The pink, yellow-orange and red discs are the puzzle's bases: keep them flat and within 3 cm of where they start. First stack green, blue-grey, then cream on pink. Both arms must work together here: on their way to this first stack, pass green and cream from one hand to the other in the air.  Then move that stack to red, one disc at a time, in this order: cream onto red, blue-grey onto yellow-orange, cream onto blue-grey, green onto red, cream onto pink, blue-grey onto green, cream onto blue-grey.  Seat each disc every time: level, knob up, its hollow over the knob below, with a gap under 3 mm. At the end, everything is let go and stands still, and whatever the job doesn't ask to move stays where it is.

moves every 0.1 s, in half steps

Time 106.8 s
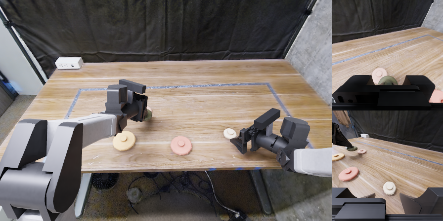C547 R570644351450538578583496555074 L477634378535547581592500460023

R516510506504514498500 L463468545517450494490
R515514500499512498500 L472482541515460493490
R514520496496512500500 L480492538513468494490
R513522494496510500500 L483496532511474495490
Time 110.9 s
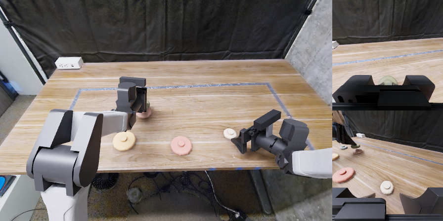C547 R572646351455538581586496550074 L474637394514538592599500484023

L499528498
L499524498
L499516498
L500506500
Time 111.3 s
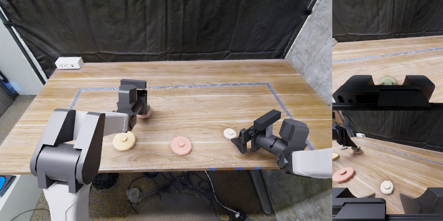C547 R572646351455538581586496550074 L474640393514540591599500484023

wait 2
L500506500498500501490
L499512498
L499520498496500502490
L499524498
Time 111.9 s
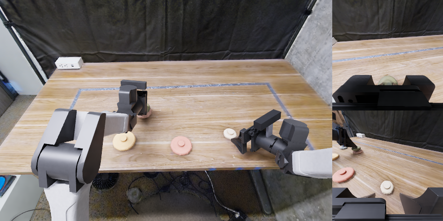C547 R572646351455538581586496550074 L474642393514541590599500484023

L499520498
L499514498496500502490
L500514496
L498512496
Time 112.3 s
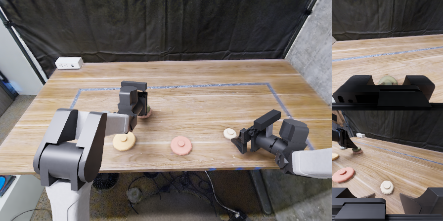C547 R572646351455538581586496550074 L474643393514541590599500484023

L499504498498500501533
L499494498500500500533
L499480498503500501540
L500464500506500499530
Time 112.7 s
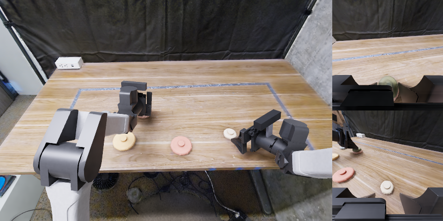C547 R572646351455538581586496550074 L474643393514541590599500484065

L501430502513500499512
L499394503519500498506
L472386497517496499500
L443392490513490499500
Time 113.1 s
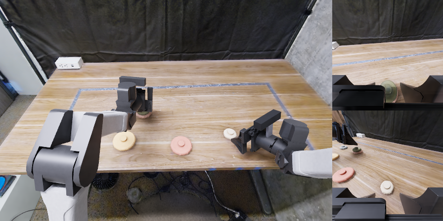C547 R572646351455538581586496550074 L474633394515534593599500484074

L437426487504488500500
L417472476490484502500
L407508467479482503500
L401520461475480502500
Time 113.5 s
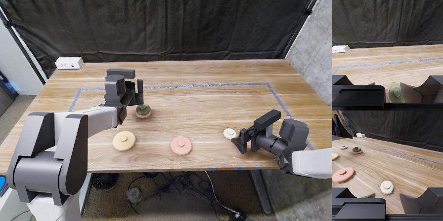C547 R572646351455538581586496550074 L463627394508534594600500492074

L399516460477480502500
L396508459478480501500
L399504460478480501500
L430500466482486499500
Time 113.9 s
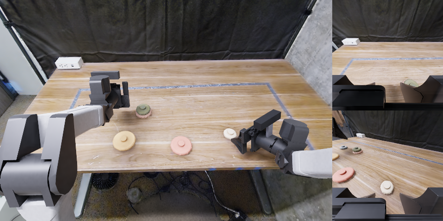C547 R572646351455538581586496550074 L448630391498543590600500502074

L432502467482486499500
L431500469484486498500
L426496472485486500500
L437494476488488499500
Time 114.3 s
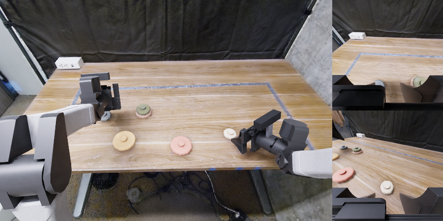C547 R572646351455538581586496550074 L438632388492549587600500509074

L451506478491490500500
L468516482491494500500
L473524484491494500500
L473532484489494500500
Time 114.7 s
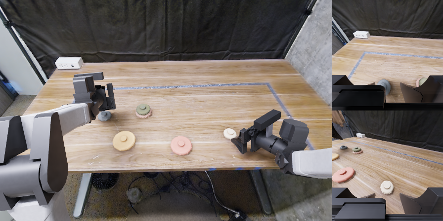C547 R572646351455538581586496550074 L433632387489550586599500512074

L471536484489494500500
L477536484489496500500
L483534486491498500500
L488532488493498499500
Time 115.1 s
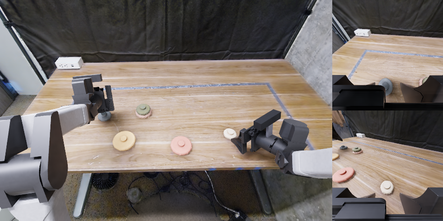C547 R572646351455538581586496550074 L431635387488551585599500514074

L488536488493498499500
L489538490494498501500
L488538488494498501500
L488532488
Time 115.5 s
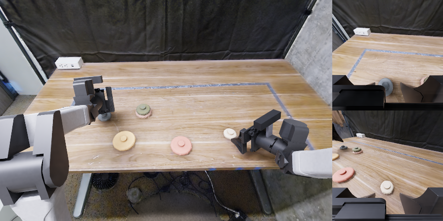C547 R572646351455538581586496550074 L431637388488552585599500514074

L488528488
L489526485494498501500
L489526485494498501500
L488526483494498501500
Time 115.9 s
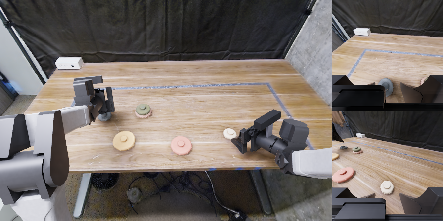C547 R572646351455538581586496550074 L431637388488551585599500514074

L488526483494498501500
L491524484494498501500
L493516490
L498506496
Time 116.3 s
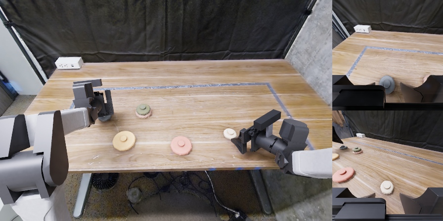C547 R572646351455538581586496550074 L430640386487553584599500515074

hold
hold
hold
L498508505498500501475
L494518511497500499475
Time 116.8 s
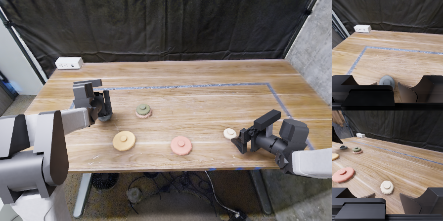C547 R572646351455538581586496550074 L430641386487554583599500515051

L494516511497500499487
L494514516498500501508
L495502518
L494494520
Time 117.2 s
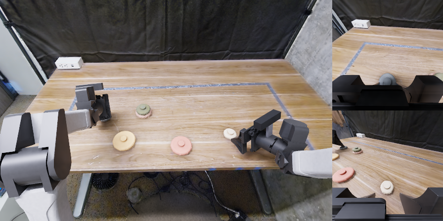C547 R572646351455538581586496550074 L430647386488557581599500515047

L493496518503500501500
L495498518
L496498515502500499500
L497498512
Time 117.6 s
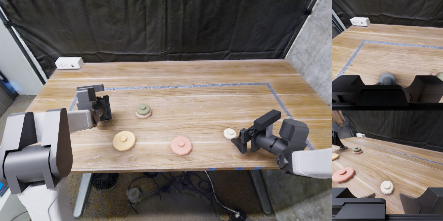C547 R572646351455538581586496550074 L429649386488558581599500515047

L495492513
L497492512
L497492512
L497492512
L497492512
L497492512
L496492511
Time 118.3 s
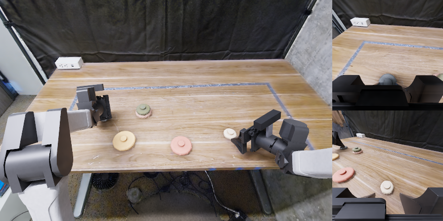C547 R572646351455538581586496550074 L429649387487558581599500515047

L499492507
L500494504
L501494502
L501494502
L501496502
L501496502
L501496502
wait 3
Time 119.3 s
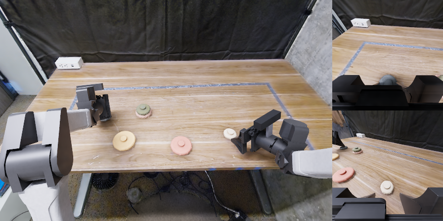C547 R572646351455538581586496550074 L429648388487557581599500516047

L499494503501500502460
L500490504503500501460
L499486507503500501465
L501484506503500501478
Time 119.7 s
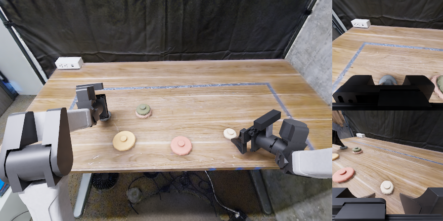C547 R572646351455538581586496550074 L429648388487556582599500515023

L500472509505500502478
L501462506507500501478
L502432504512500503490
L501400506519502503490
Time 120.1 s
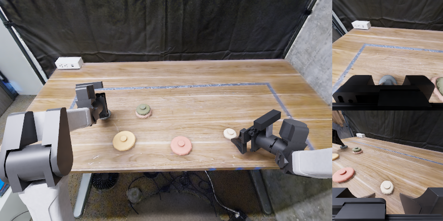C547 R572646351455538581586496550074 L428646389487555582599500515023

L520374504523504503490
L538358503524508505490
L566388495516514502490
L588430487504518500490
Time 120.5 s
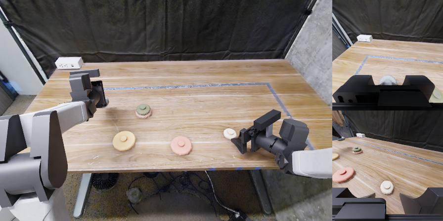C547 R572646351455538581586496550074 L432628391488544589599500513023

L598470480496520500490
L602494474489520500490
L599496471487520499490
L592488470489520500490
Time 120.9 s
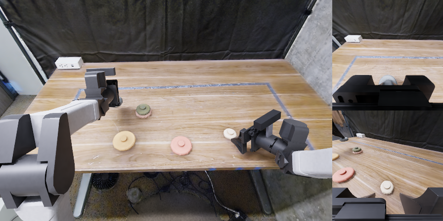C547 R572646351455538581586496550074 L447629390497548587600500503023

L592484470489520500490
L593476474492520501490
L591474477494518501490
L564470482496514502490
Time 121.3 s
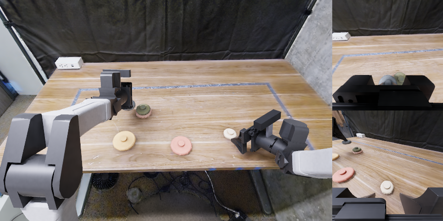C547 R572646351455538581586496550074 L461630387506553584600500493023

L551474486498510501490
L540482491498508501490
L538486492498508501490
L534490493500508500490
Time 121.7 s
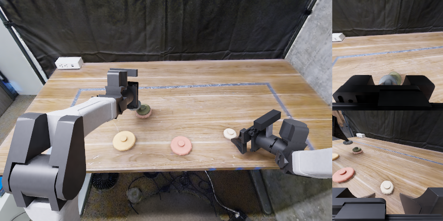C547 R572646351455538581586496550074 L467629387509554584599500489023

L538496492498508501490
L532500492498506501490
L522504495
L514510498
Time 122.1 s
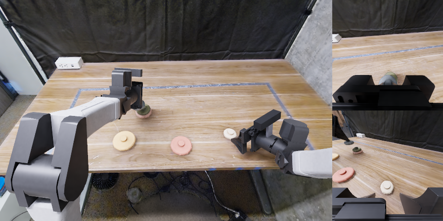C547 R572646351455538581586496550074 L470629386511554583599500486023

L511516500
L510522502
L510520502
L512514501
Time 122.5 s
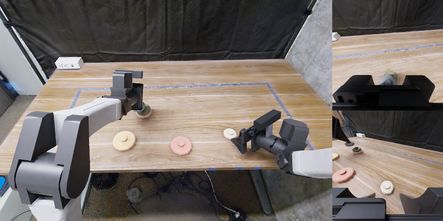C547 R572646351455538581586496550074 L470632386511555582599500486023

L512504501
L512500501
L509500500
L511502500
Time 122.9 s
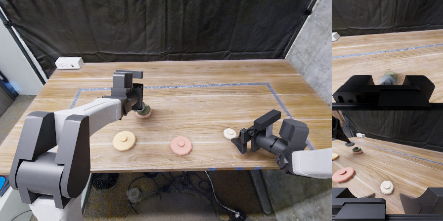C547 R572646351455538581586496550074 L471632387511555583599500486023

L509502500
L506504499
L503506497
L498506496
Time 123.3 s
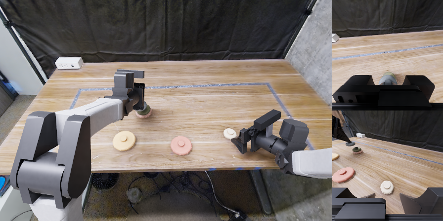C547 R572646351455538581586496550074 L472631387512554583599500485023

L497508497
L497508497
L498508496
L498506496
L498506496
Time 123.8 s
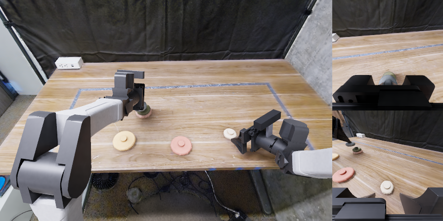C547 R572646351455538581586496550074 L472632387512554583599500486023

L499504498
hold
hold
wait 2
R494506507498498501495 L502502510
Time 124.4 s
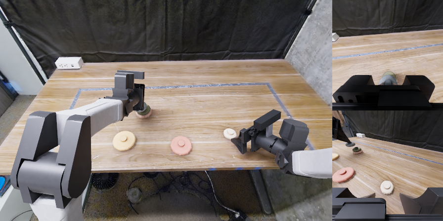C547 R572646351455538581586496550073 L472632387512555583599500486023

R489514516496496502495 L507506521500502500490
R485522524496494502500 L512508532
R482524528496494502500 L515498537
R482520523496494502500 L515484533506502499490
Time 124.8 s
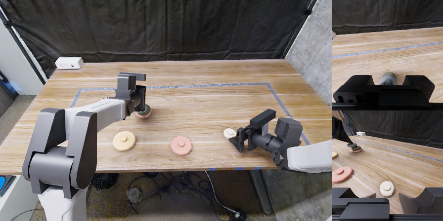C547 R570650354453541578585498552069 L472637390512556582599500485023

R484512523 L513482525506504499490
R488506523500496500500 L510488517
R487506521 L509494516502502499490
R490504517500496500500 L509492516
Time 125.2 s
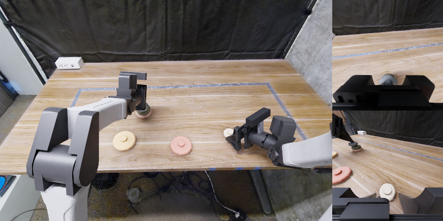C547 R569652357451541577584499554069 L473637391512556582599500485023

R491506515 L508492514
R491508515 L507492510
R489512514498496501500 L508492507
R490508511 L508492507
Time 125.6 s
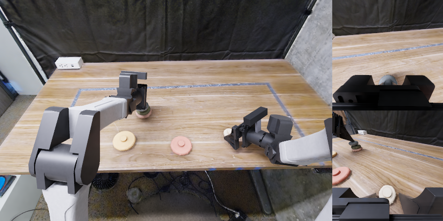C547 R568653359450542576583499555069 L473637392512555582599500485023

R493504508 L507492506
R495500504 L503492503
R496500502 L501492502
R496500502 L500494500
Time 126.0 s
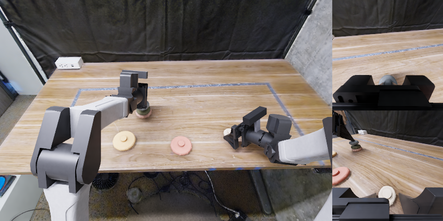C547 R567653359450542576583499555069 L474636393513555583599500485023

R496500502
R496500502
R496502502
hold
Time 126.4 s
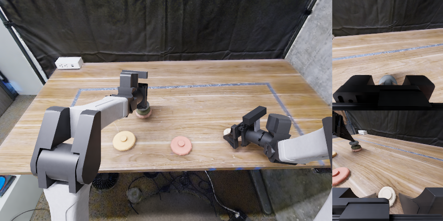C547 R567653360450542576583499556069 L474637393512555582599500485023

L500496500
L500496500
L500496500
L500496500
L500496500
L500496500
R501496502502500499460 L500502500
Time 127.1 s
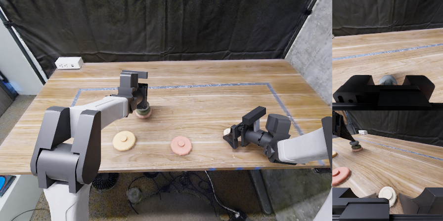C547 R567653360449542576583499556063 L474637393512555582599500485023

R501492506504500498460 L500508500498500501490
R501488508504500500460 L500514500
R502484510504500500460 L499518498
R503468512508500499460 L499520498
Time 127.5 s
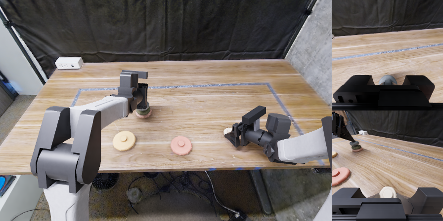C547 R567653360449541576583499556050 L474637393512555582599500485023

R503454512513500499460 L499520498496500502490
R503428512521500497490 L499522498
R503398516527500497490 L499522498
R503392516529500496490 L499524498
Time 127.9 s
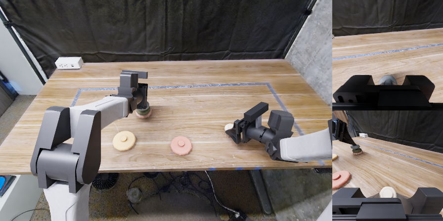C547 R567646362450537578583494556050 L474637393512555582599500485023

R483398510525490498490 L500516500497502499527
R460412505521480497490 L500508500498502501527
R457430502514478498490 L500506500500500500526
R437446497510470498490 L500492500502500499506
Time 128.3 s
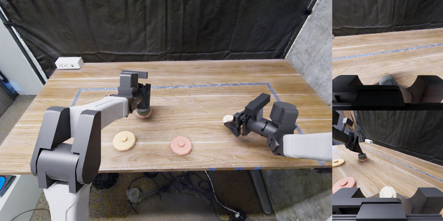C547 R562635363443531577578490562050 L474637393512555582599500485050

R426460491504464498490 L500478500504500500500
R436472489501468497490 L500476500
R433480486499464498490 L500446500511500500500
R432488485497462497490 L500416500516500497500
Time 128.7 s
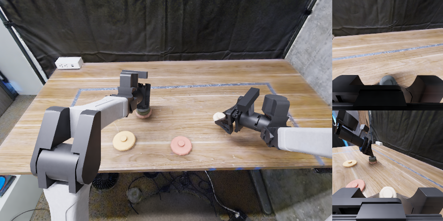C547 R551631363431531566566490574050 L474636393512555583599500485049

R441494485495466498490 L500408500518500496500
R429500484492462497490 L506396489521510497500
R422508478489458496490 L513400479521518497500
R436510480491466495490 L512428477514520498500
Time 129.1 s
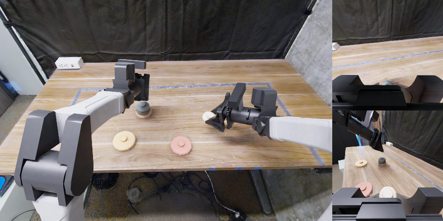C547 R539630362420533550550491586050 L475621392516546587598500481049

R433508477491464495490 L518456466510530498484
R429508475491462495490 L525478458506538499484
R444506483492468497490 L521496458503534501495
R434506479494464496490 L521494458503538501508
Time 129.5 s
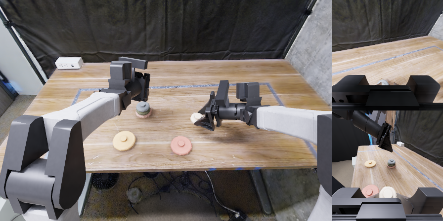C547 R528630361413536534534494594050 L480617387530544584594500467034

R430506476491460495490 L522490455505542502500
R443506480493466494490 L517488460505536502500
R435506477493462494490 L519488454505540502500
R432508471490460493490 L524490450504544500500
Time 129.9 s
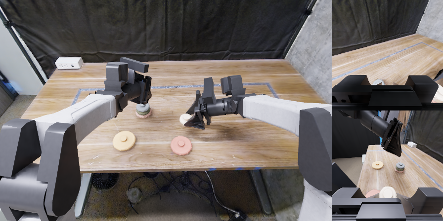C547 R517630360409539516516495599050 L483616383544543579587501450033

R449510479493470494490 L517496455503536501500
R461510476493474494490 L518500448501540502500
R474512472491480495490 L524502441501544502500
R484508483495486498490 L528504430499552503500
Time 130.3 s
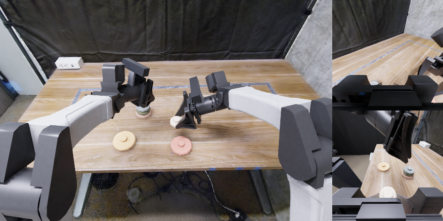C547 R509631358409541502502498600050 L487615377558542570576502435033

R495506489497492499490 L530504425498556501500
R503504492 L529504423500556500500
R502502495 L529502423500558500500
L531500423500558500500
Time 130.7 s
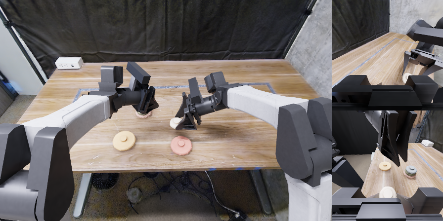C547 R509632356409542500500500600050 L492616368574542552556502418033

L531496423502558499500
L532490429504558498500
L532492433504556498500
L523498448502542499500
